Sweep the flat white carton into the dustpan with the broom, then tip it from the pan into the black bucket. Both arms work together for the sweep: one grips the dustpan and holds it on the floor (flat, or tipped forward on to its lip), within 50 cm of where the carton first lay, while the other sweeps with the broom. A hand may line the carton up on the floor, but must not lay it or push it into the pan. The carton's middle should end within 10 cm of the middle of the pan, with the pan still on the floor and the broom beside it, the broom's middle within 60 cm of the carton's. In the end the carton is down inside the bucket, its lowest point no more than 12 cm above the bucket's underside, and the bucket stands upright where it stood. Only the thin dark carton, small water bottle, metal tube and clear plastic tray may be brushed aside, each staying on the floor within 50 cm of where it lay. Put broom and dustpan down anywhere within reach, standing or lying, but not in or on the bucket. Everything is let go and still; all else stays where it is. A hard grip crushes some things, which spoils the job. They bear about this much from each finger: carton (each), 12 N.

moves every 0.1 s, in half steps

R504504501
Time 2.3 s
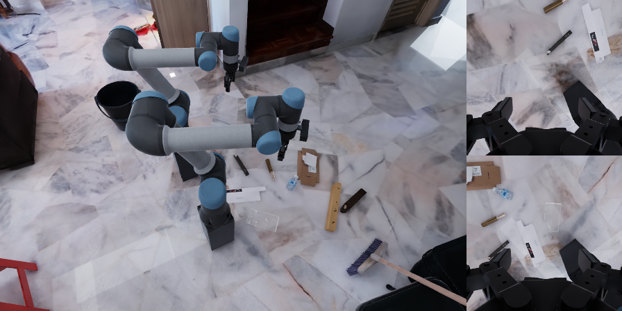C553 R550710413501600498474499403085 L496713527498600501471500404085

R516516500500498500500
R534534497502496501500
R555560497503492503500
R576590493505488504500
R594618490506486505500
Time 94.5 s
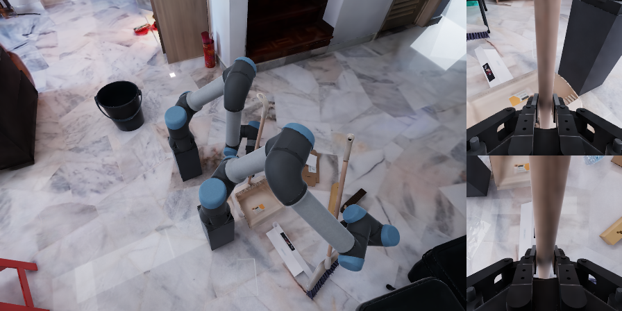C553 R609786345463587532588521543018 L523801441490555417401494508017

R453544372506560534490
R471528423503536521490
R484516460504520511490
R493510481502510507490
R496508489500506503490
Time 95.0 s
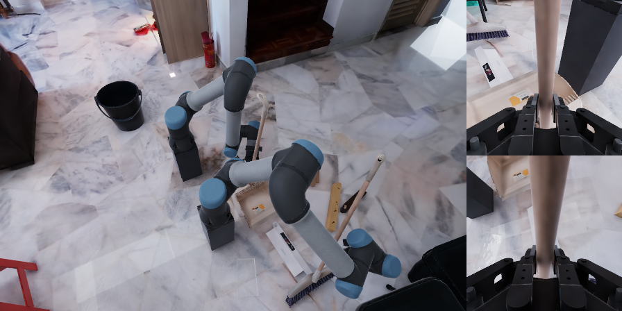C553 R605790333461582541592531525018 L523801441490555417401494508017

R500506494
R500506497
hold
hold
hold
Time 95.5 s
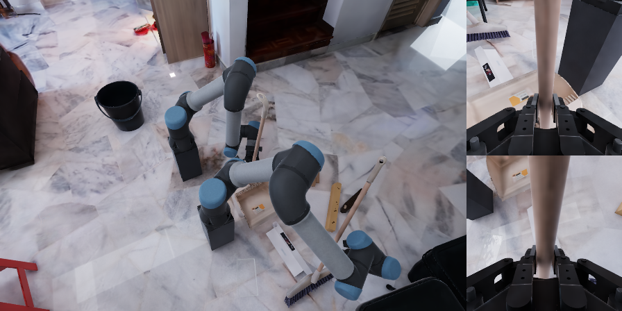C553 R604791333461582542592532524018 L523801441490555417401494508017

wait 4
L504528495504500501490
L509580486512500505490
L510606482516500506490
L509594484515500504490
L506568490510500503490
L504540493507500501490
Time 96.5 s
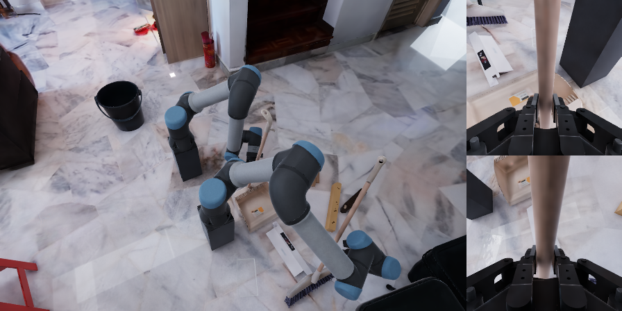C553 R605791333461582542592532524018 L524813439489560420401492508017

L503522497
L503512497
L501506498
L501504498
hold
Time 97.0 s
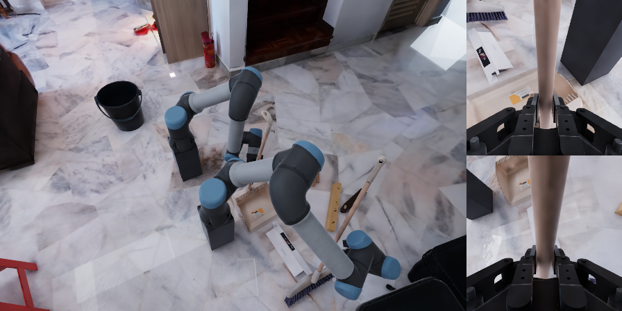C553 R604791333461582542592532524018 L525815439489561421401492508017

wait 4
R494498513503500500490
R480498551504500501490
R454496608509500502490
R424496668513500503490
R389494723517500504490
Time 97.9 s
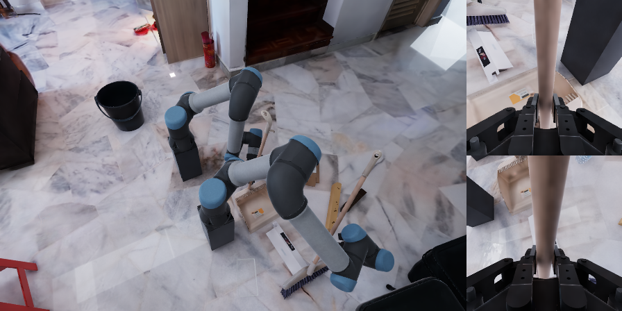C553 R600790344460580544591532525018 L525815438489561421401492508017

R405496687516500503490
R382494706517500504490
R364494712516500506490
R388496670512500505490
R376496673513500506490
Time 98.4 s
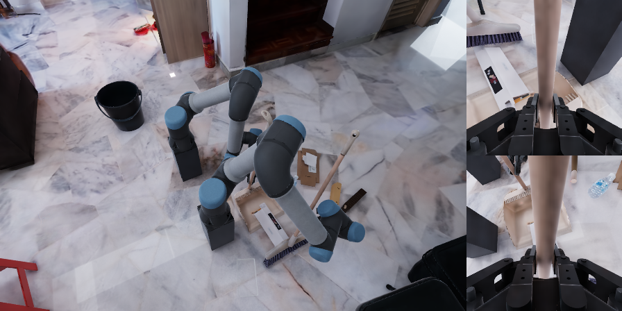C553 R582789374458575550591532528018 L525815438489561421401492508017

R381496654512502505490
R396496627510502503490
R424498590507502504490
R454498555
R476500529
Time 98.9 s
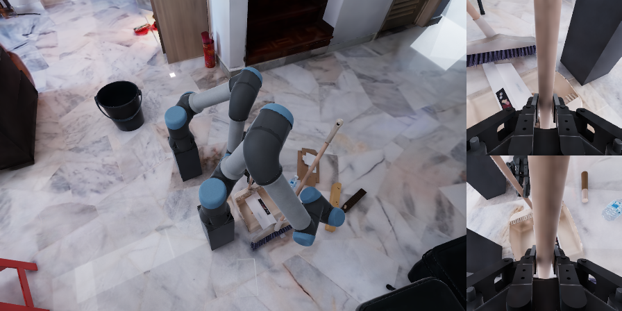C553 R568788391457572554590532529018 L525815438489561421401491508017

R490500515
R496500507
R499500504
hold
hold
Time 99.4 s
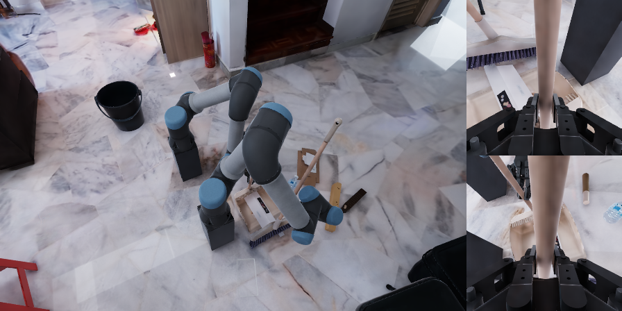C553 R567788392457572555590532529018 L525815439489561421401492508017

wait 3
R502486486496506499490
R504452451486524501490
R502408408475546505490
R492370373464568509490
R481356361460578511490
R477372379464570509490
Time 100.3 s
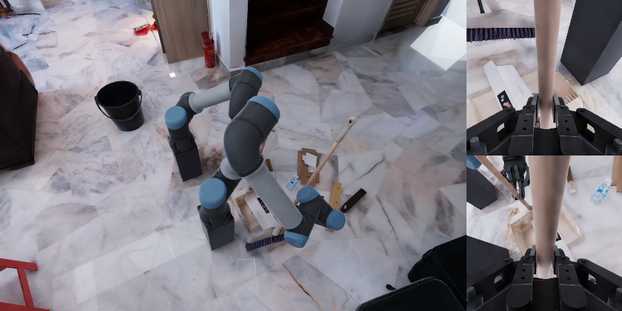C553 R568775379468578554593537502018 L525815439489561421401492508017

R478410414475552508490
R483444446485532506490
R488472471492518504490
R493486486496508502490
R495494493
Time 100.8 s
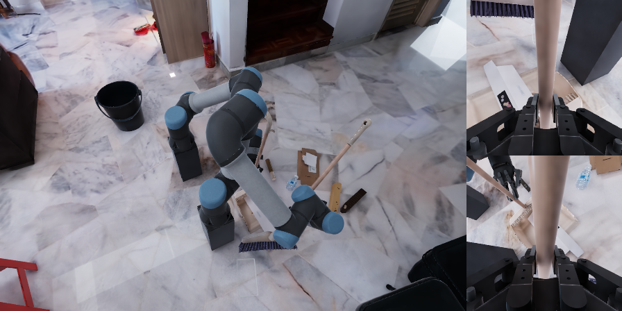C553 R566766371476582552591538482018 L525815439489561421401492508017

R495498496
R497500497
hold
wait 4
R505504494499500502490
R513518475492502506490
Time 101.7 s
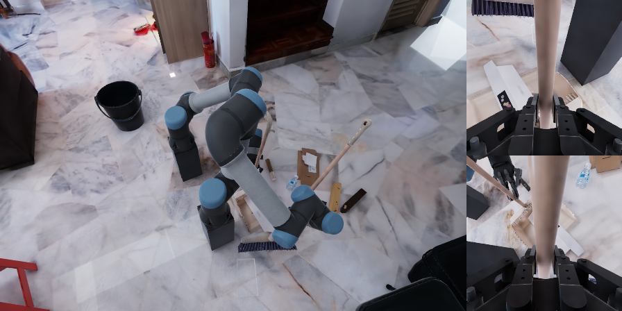C553 R565766370476582551590538481018 L525815439489561421401492508017

R529538446483502514490
R549566411471506522490
R570596373457508529490
R589628342445510535490
R606660318434514536490
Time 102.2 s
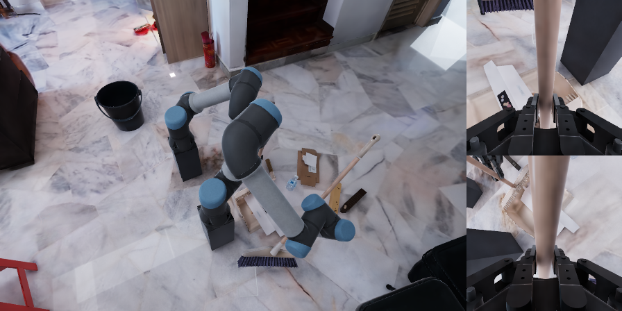C553 R572776356467586538585545472018 L525815439489561421401492508017

R587632353446512527490
R597654344437514528490
R604678336428516526490
R584646369442514519490
R592674360432516519490
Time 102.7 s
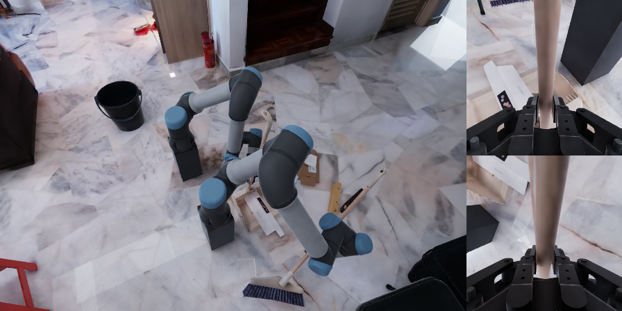C553 R586800332456589512575544451018 L525815439489561421401492508017

R594696360425518515490
R574660390438514511490
R577680387431516510490
R572692393428516505490
R569704396422518502490
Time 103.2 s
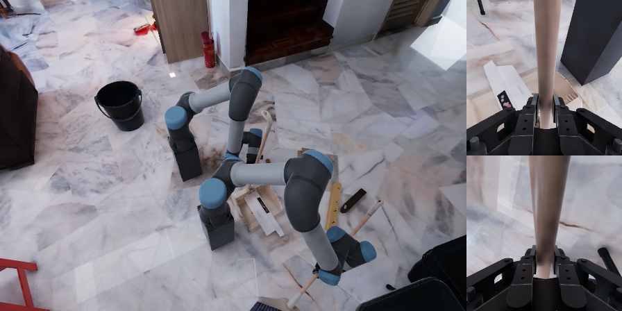C553 R598826314450585485568528432018 L525815439489561421401492508017

R561706405422518500490
R550688422427516496490
R536660442439512495490
R525618461454510495490
R515578479470506496490
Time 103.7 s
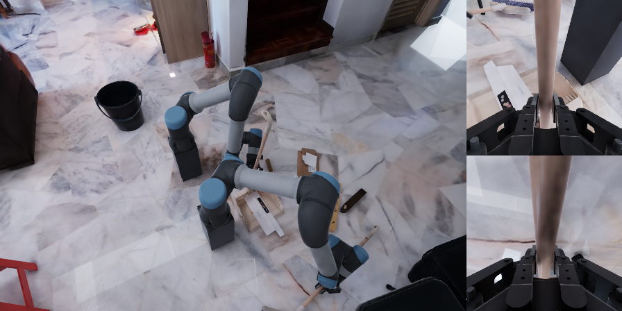C553 R605852303448576461562501421018 L525815439489561421401492508017

R509546489484504497490
R505526497491502498490
R504514498
R503508500
R503506500
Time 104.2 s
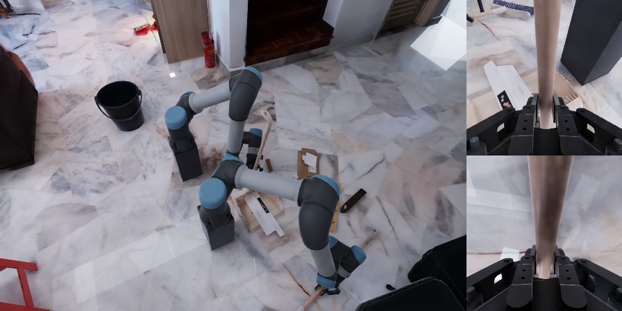C553 R606856302449575458561497421018 L525815439489561421401492508017

R502504501
hold
hold
hold
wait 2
R500498500500500500540
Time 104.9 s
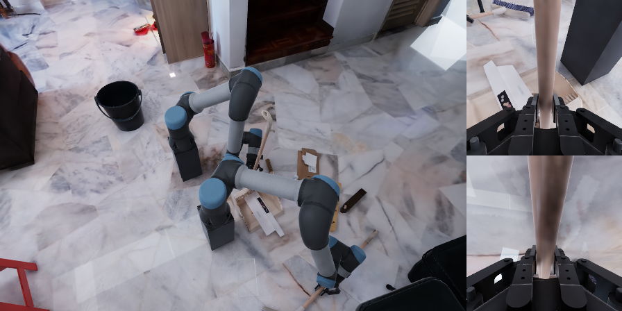C553 R606856302449574457561496421018 L525815439489561421401492508017

R500498500500500500540
R500498500500500500540
R500498500500500500540
R500498500500500500540
R500498500500500500540
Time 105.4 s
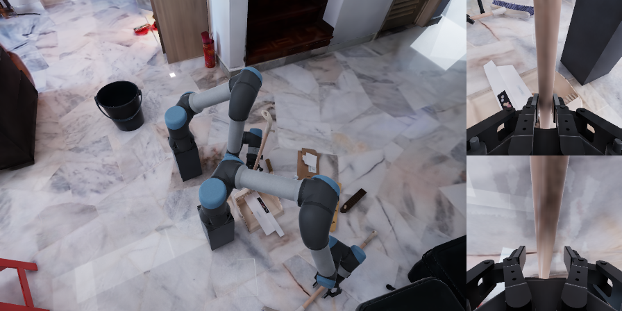C553 R606856302449574457561496421053 L525815439489561421401492508017

R500498500500500500536
R500498500500500500527
R500498500500500500527
R500498500500500500519
R501498498500500500506
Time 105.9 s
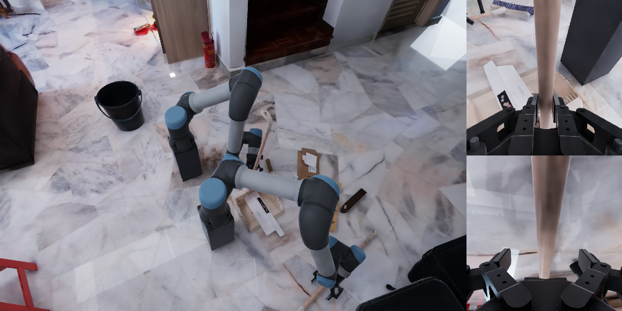C553 R606856302449574457561496421085 L525815439489561421401492508017

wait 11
R491496495502500501500
R464484480505500509500
R425464458512502520500
R374440436520504535500
R320412416530506549500
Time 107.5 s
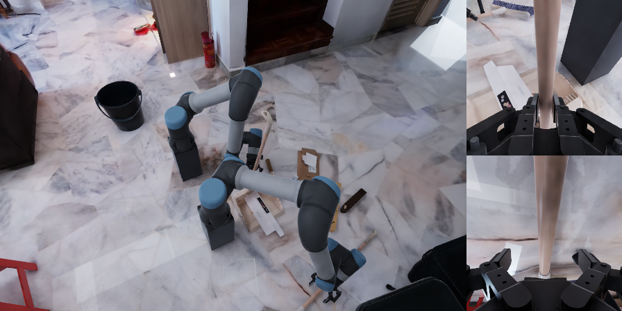C553 R599852297443572460560504420085 L525815439489561421401492508017

R268384407541508560500
R306402426534508550500
R271382430546508554500
R235360442558510559500
R282384458549508547500
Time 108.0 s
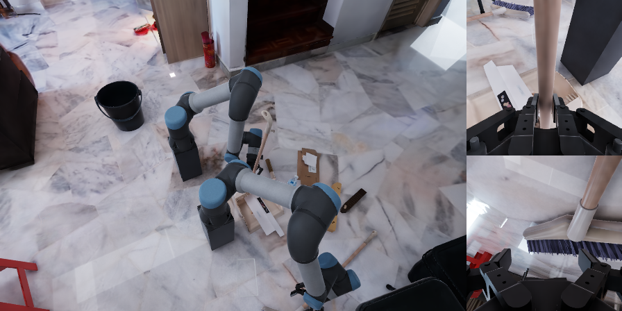C553 R566835285423559477551537423085 L525815439489561421401492508017

R240358470564512554500
R307392484549510538500
R263364499566512543500
R320394506551510532500
R274362524571514536500
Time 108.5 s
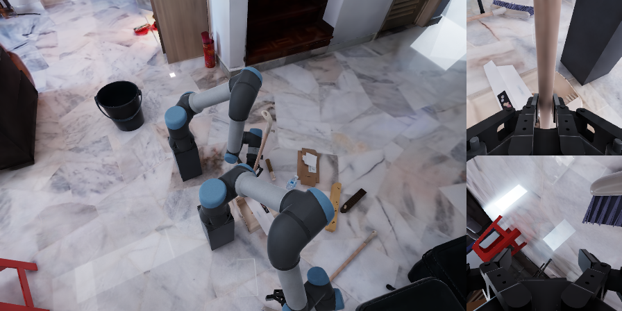C553 R533817282410544497535568436085 L525815439489561421401492508017

R326394524555512528500
R284360546575516532500
R255334571592520530500
R297362564577516523500
R279342589593520520500
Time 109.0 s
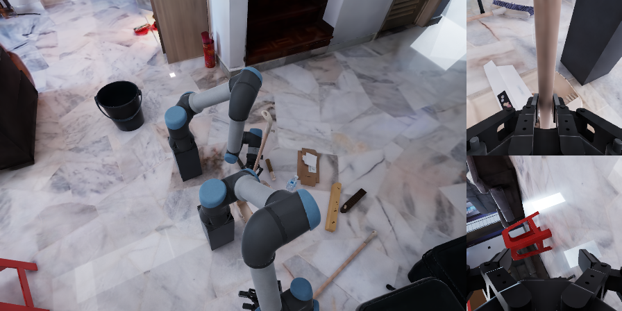C553 R501795288405526518519592466085 L525815439489561421401492508017

R341386570568516513500
R328368593580520510500
R323356615591522506500
R358382597576520503500
R357374615584522500500
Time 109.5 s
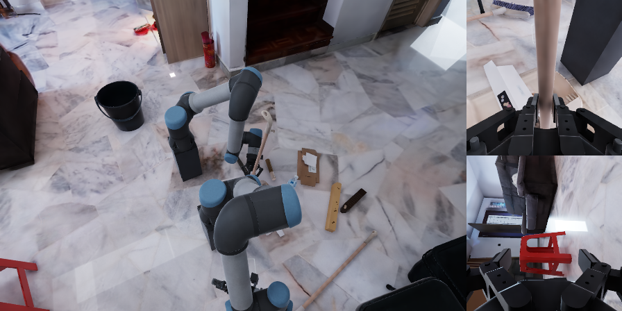C553 R475775301407509535512599505085 L525815439489561421401492508017

R367376621583524497500
R375378627585524493500
R390386624580524489500
R411406608569522490500
R438430583550518490500
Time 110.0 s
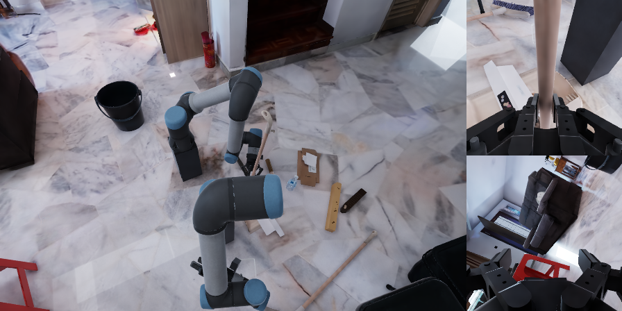C553 R457758319412495547518589542085 L525815439489561421401492508017

R461456556534512494500
R479476534519506495500
R489488519510504498500
R495494512506502500500
R496498507
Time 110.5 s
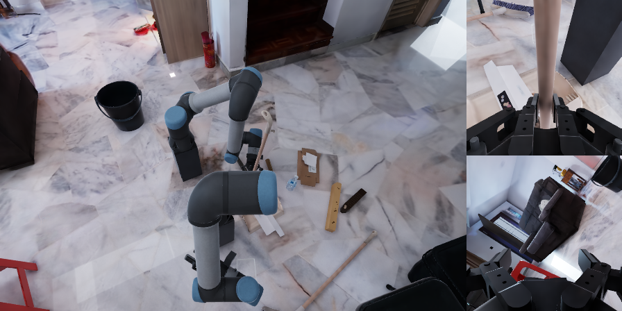C553 R454754324414492550522584551085 L525815439489561421401492508017

R499500504
hold
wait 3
L503494505498498499490
L515480523498494499490
L531456550497486497490
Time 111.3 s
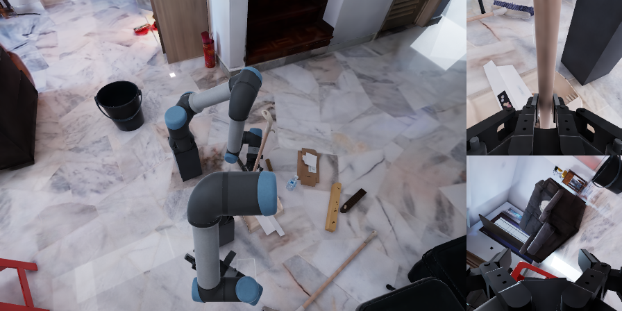C553 R454754324414491550522583551085 L525814439490561421401492507017

L549426585497476497490
L560394624495466496490
L565364665494454495490
L560338705492446494490
L543368669494456495490
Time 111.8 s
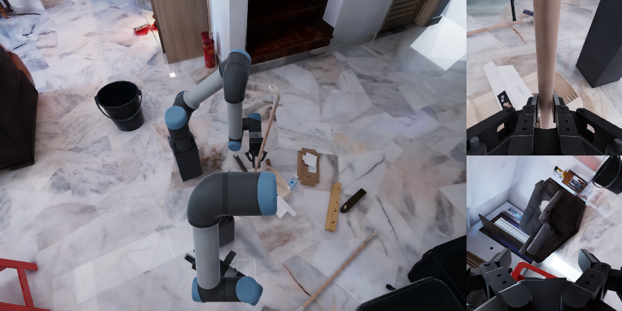C553 R454754324414491550522583551085 L534798458506559419401494489017

L530354695495450493490
L509342719494444492490
L500372677495454493490
L478352706495446491490
L449340726495440491490
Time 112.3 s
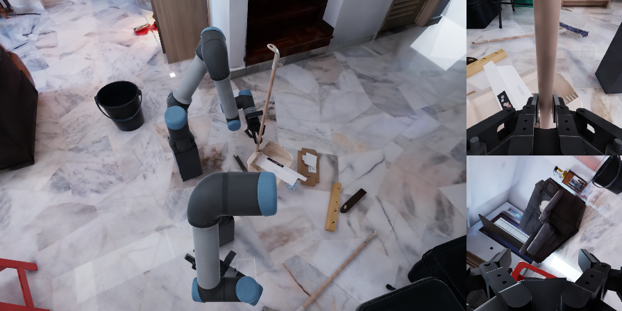C553 R454754324414491550522583551085 L536777488529556422407497463017

L451370683496450492490
L421356700498442490490
L390350705498436490490
L405380663499448492490
L374372668498442490490
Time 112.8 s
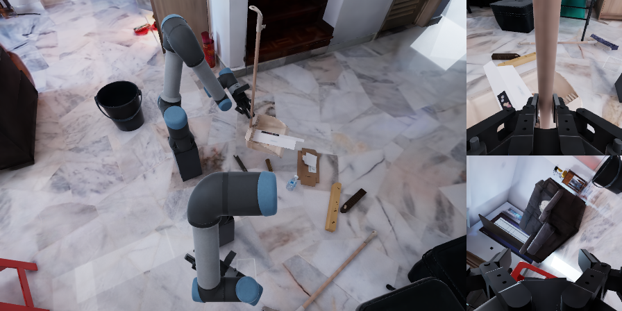C553 R454754324414491550522583551085 L525755518553553434422500437017

L349372661499438489490
L373400623499450492490
L351398618501444490490
L337402604501442490490
L321402595502436488490
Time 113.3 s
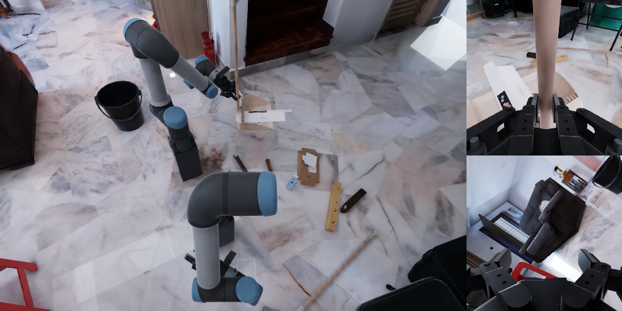C553 R454754324414491550522583551085 L504739538573549452443504418017

L314406579503434490490
L319418560503438490490
L336432540505442491490
L360448523504450493490
L389462511502460494490
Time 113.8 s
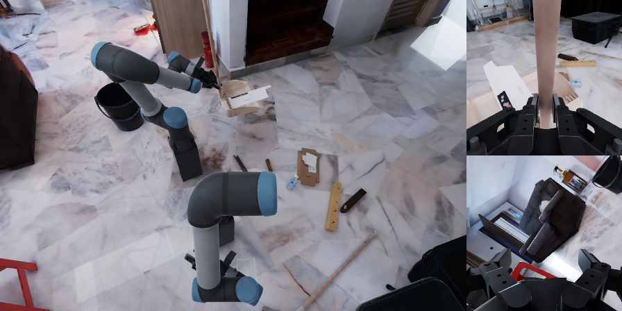C553 R454754324414491550522583551085 L479726548586546478472508404017

L420476506501472496490
L449486502500482497490
L472492500501490498490
L486498498
L493500499
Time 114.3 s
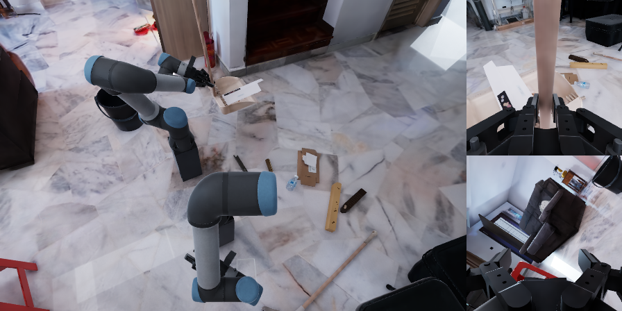C553 R454754324414491550522583551085 L471724548588545487481509402017

hold
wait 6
L496500505499496502490
L480502517497488503490
L455506538496472505490
L423510561494454508490
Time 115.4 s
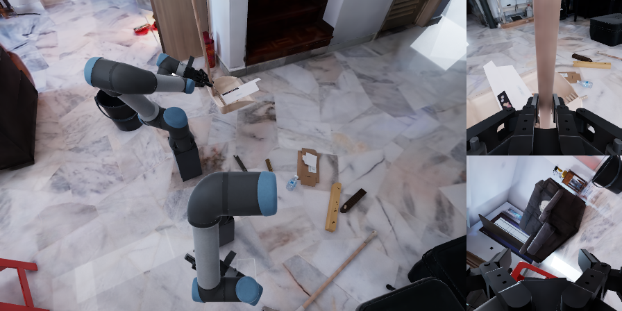C553 R454754324414491550522583551085 L468724550589546492486508401017

L385514581489434509490
L348518594485416511490
L309520600483400511490
L272522593480386512490
L241522578478374510490
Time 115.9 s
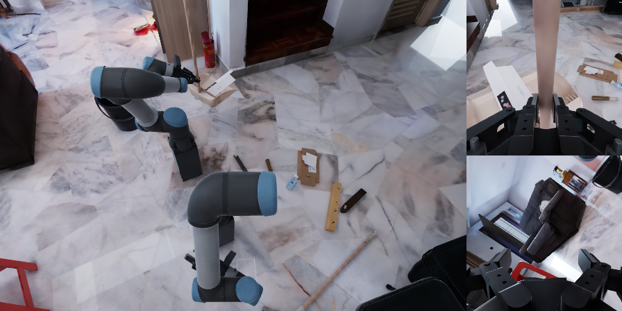C553 R454754324414491550522583551085 L445727564582551526530502405017

L292516552484402507490
L274514529483396504490
L261512505483390501490
L234512480483378499490
L288508476486402498490
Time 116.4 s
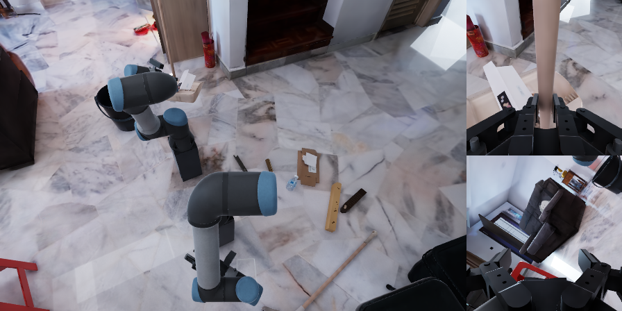C553 R454754324414491550522583551085 L409730569554557562577495437017

L282506452487398497490
L287504430491398495490
L284502409491394495490
L294502394492394494490
L317500388495404493490
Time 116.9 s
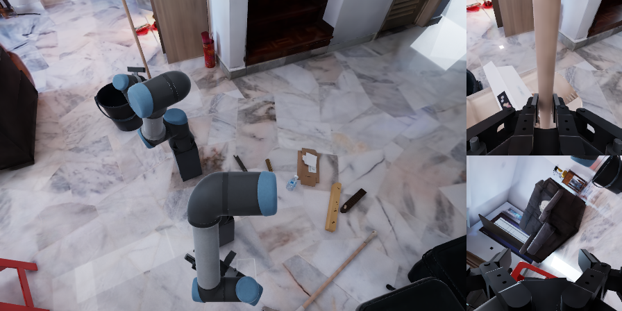C553 R454754324414491550522583551085 L376730559517561578599491486017

L352500396497420495490
L394498418498440496490
L433498446500462497490
L462500468500478497490
L480500483500488497490
